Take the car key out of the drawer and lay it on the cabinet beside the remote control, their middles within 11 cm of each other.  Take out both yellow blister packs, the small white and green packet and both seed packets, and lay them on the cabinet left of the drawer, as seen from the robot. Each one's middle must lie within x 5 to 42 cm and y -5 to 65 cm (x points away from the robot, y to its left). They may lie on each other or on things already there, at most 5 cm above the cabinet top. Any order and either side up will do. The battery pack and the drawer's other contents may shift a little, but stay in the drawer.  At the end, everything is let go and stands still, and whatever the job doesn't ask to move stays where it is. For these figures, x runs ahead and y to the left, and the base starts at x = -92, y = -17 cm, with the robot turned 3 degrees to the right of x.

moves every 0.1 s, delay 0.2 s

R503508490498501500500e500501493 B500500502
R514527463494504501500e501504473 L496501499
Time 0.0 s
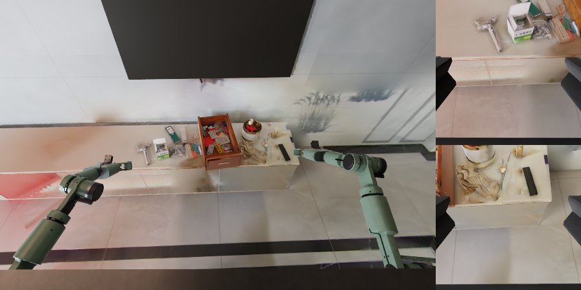C549 R605690405498571571600503500077e611641267 L391698394503569573600497499077e384643254 E500548

R526550427489508503500e501505449 L496501499
R536564396484511503500e501503429 L498501499
R542564376482513502500e500497420 L498501499
R543554369482515501500e498490418 L498501499
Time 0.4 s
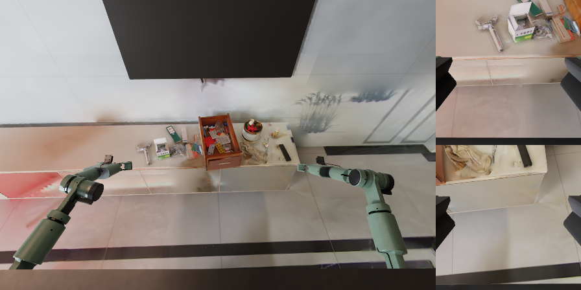C549 R610700389501576565600505493077e611643257 L392698394503569573600497499077e384643254 E500548

R541541376484514500500e497484425
R533526399487511499500e497483441
R521513436492507499500e498488465
R508504475497502500500e499495487
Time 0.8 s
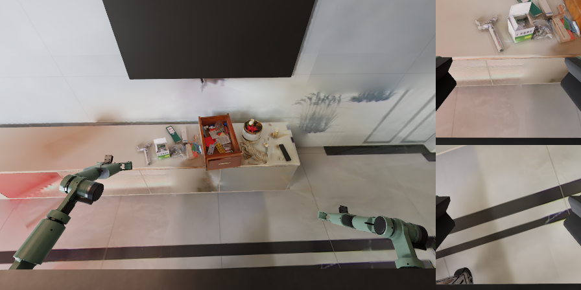C549 R628724331511591539595502470077e610639223 L392698394503569573600497498077e384643254 E500548

R502501496
R501500502
R502500502
R502500502
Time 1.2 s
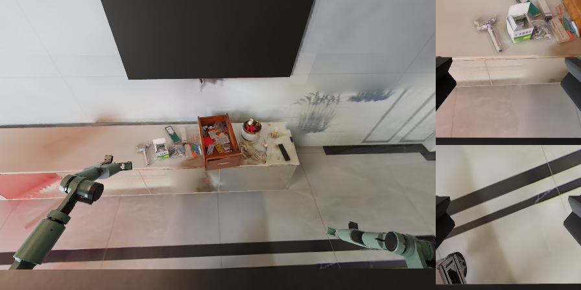C549 R632727319512593534594500467077e610636215 L391698394503569573600497499077e384643254 E500548

R501499502
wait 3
B505501502
B510502505
B515503507
B518503509
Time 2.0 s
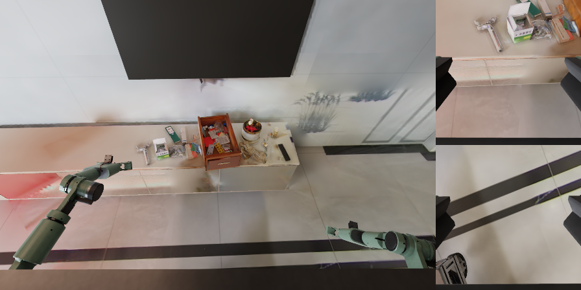C549 R632726320512593534594500467077e610636215 L391698394503569573600497499077e384643254 E500548

B520504509
B520504510
B520504510
B520505510
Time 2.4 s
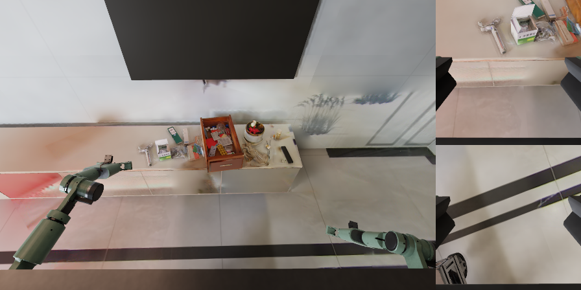C549 R634726325512593534595500468077e614635220 L393698396502569573600497500077e387643256 E500548

B520505510
B520505510
B520504510
B520504510
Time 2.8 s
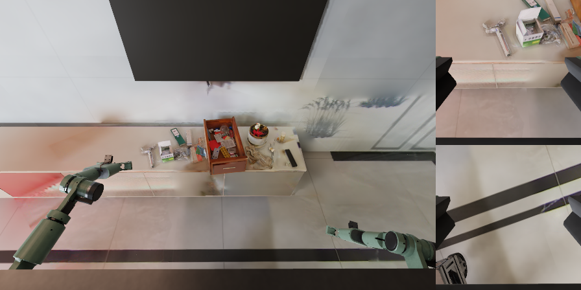C549 R634727326512593535595500468077e614636221 L392698395501569573600497501077e388643256 E500548

B520504510
B520505510
B520505510
B520505510
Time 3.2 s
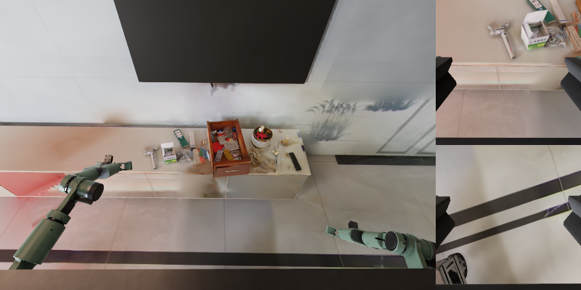C549 R630727325511593535595500469077e610636220 L388698394501569573600497501077e384643254 E500548

B520504509
B520504510
B520504510
B521504510
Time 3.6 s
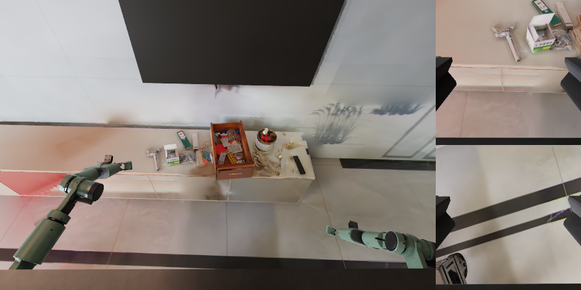C549 R633728322512593534595500467077e612637217 L392699395502569573600497499077e386644255 E500548

B521505510
B521505510
B520505510
B520504510
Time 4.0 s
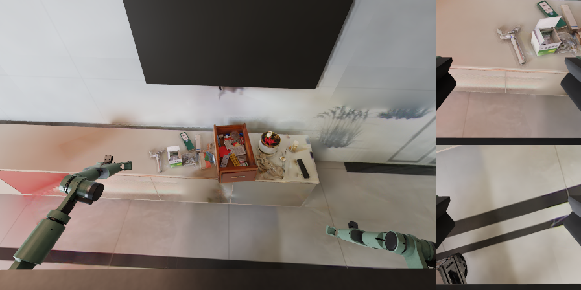C549 R633727322512593534595500468077e613636217 L392698393502569573600497500077e387643254 E500548

B520504510
B520504510
B520504510
B520504509
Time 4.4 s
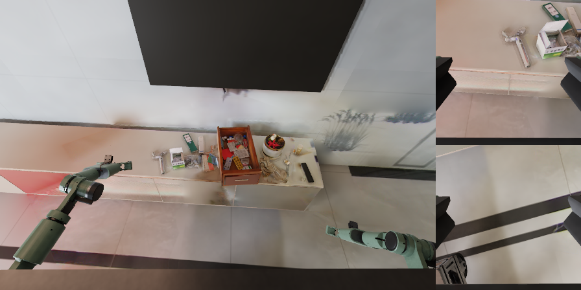C549 R632727323512593535595500468077e612637218 L390699393501569573600497501077e386644253 E500548

B520504510
B520504510
B520505510
B521505510
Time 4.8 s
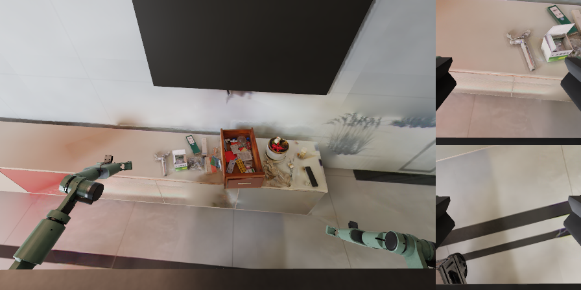C550 R627730319512593534594500467077e606640214 L386702392502569573600497499077e380647253 E500548

B521505510
B521504510
B520504510
B520504510
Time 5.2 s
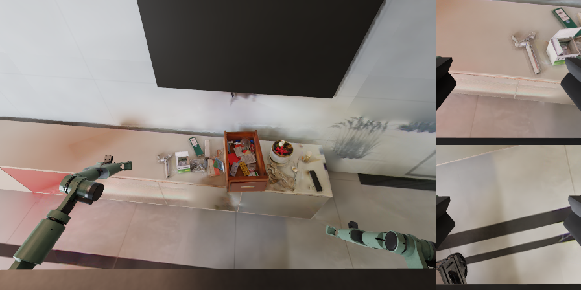C549 R630732324512593534595500468077e609641219 L389703396502569573600497500077e383648256 E500548

B520504510
B520504509
B520504509
B520504510
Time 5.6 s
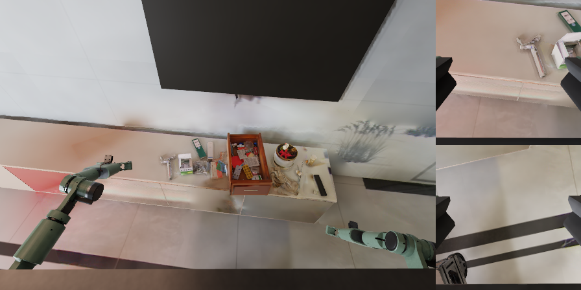C549 R631726324512593534594500467077e609635219 L390698397502569573600497499077e383643257 E500548

B520504510
B521504510
B521504510
B521505510
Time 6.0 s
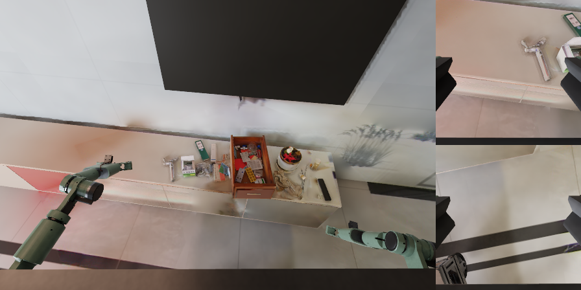C549 R632731325512593534595500468077e611640220 L391702397502569573600497500077e385647257 E500548

B520505510
B520505510
B520504510
B520504510
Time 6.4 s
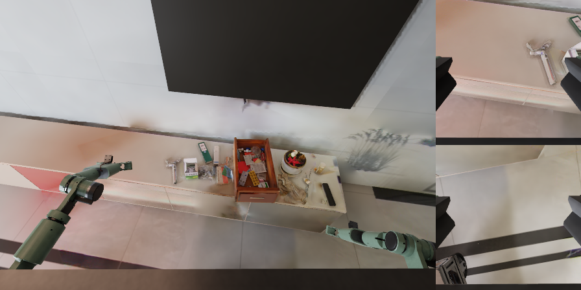C549 R627725322512593534595500467077e606635217 L387697395502569573600497499077e381642255 E500548

B520504510
B521504510
B521504510
B521504510
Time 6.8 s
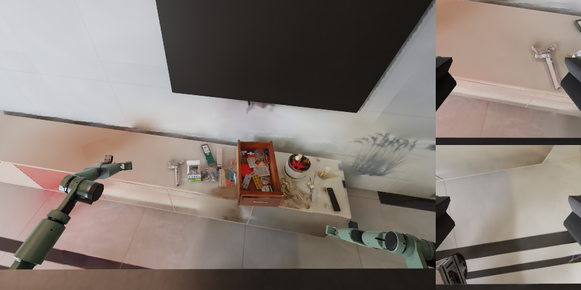C549 R627727319512593534594500467077e606636214 L386698392502569573600497499077e380643252 E500548

B520504510
B520504509
B520504509
B520504510
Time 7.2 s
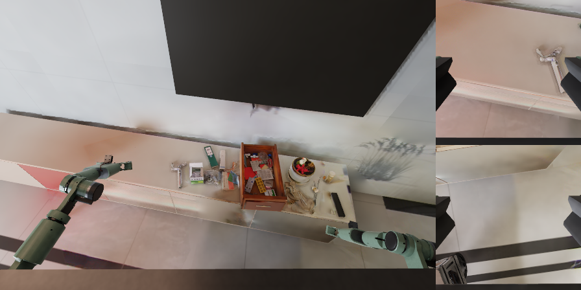C549 R629725324512593534595500467077e608634219 L388697397502569573600497499077e382642257 E500548

B520504510
B520504510
B521504510
B521504510
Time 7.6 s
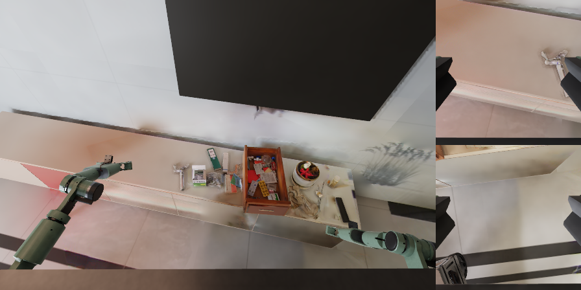C549 R632728322512593534595500468077e612638217 L391700393502569573600497500077e386645253 E500548

B521504510
B521504510
B520504510
B520504510
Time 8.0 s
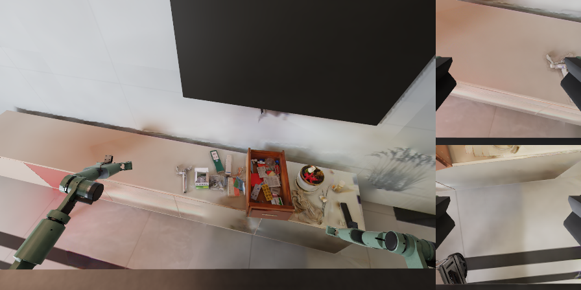C548 R633726328512593534594500467077e611636223 L393698402503569573600497499077e386643263 E500548

B520504510
B520504510
B520504510
B520504510
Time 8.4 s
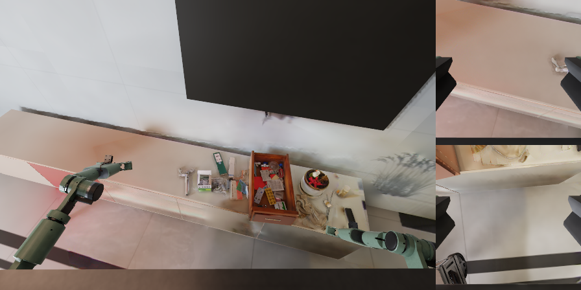C549 R626730321512593534595500468077e606639216 L385701392502569573600497500077e380646253 E500548

B520504509
B521504510
B521504510
B521504510
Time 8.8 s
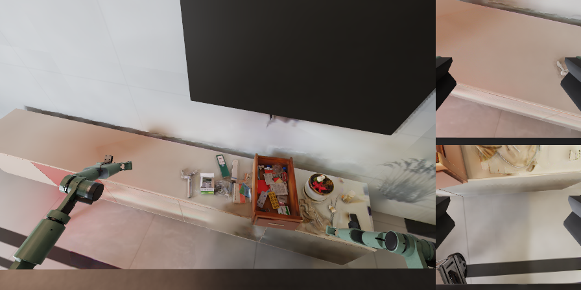C549 R629726322512593534594500467077e608636217 L388698395502569573600497499077e382643255 E500548

B521504510
B520504510
B520504510
B520504510
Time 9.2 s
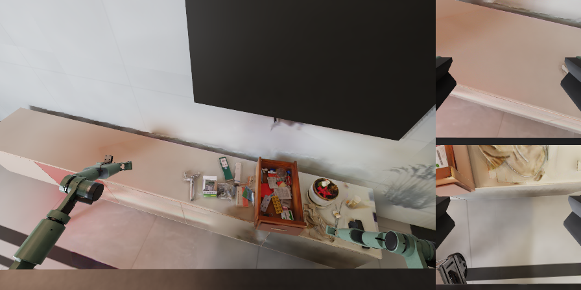C549 R633727321512593534594500467077e612636216 L392698394502569573600497499077e386643254 E500548

B520504510
B520504509
B521504509
B521504510
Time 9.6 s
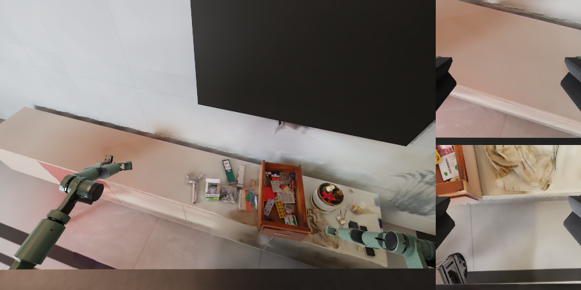C548 R632725325512593534595500468077e612635220 L391697396502569573600497500077e385642256 E500548

B521504510
B521504510
B520504510
B520504510
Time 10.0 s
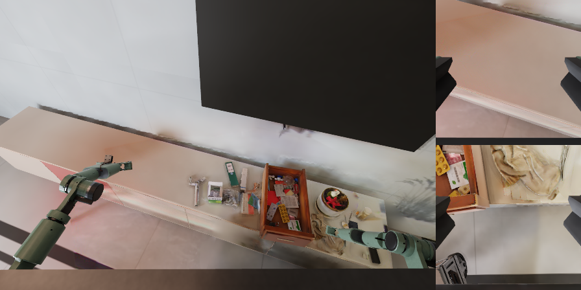C549 R637727326512593535595500468077e618636221 L396699396501569573600497501077e391644256 E500548

B520503510
B520503510
B520503510
B520504510
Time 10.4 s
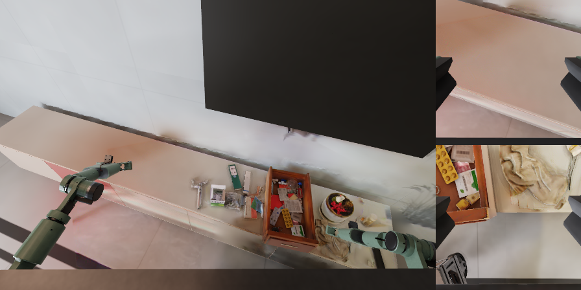C549 R632727324512593535595500468077e612637219 L390699394501569573600497501077e386644254 E500548

B521504510
B521504510
B521504510
B521504510
